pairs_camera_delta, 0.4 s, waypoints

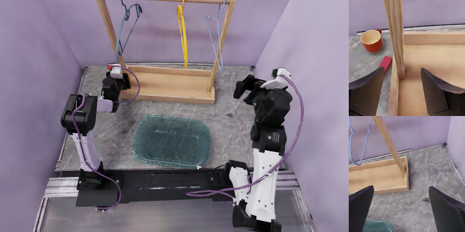R 283 -112 704, 8 -80 60, 97 20 15, 87. L -293 -219 1081, 9 -79 60, 100 8 -3, 59. Camera 940, 1 -51 -86

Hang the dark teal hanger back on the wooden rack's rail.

R: position x=+0 y=+0 z=+0 | L: position x=-1 y=-26 z=+28 rotation rx=+0.8 ry=+0.0 rz=-0.7 grip=+1
